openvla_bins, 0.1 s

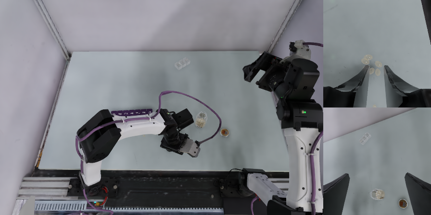R 318 -119 740, -4 -65 76, 93 26 27, 85. L 42 175 974, 27 61 75, -45 77 -46, 22. Camera 963, -1 -51 -86

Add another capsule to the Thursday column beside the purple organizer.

128 128 128 128 128 128 255 128 128 129 128 128 128 65
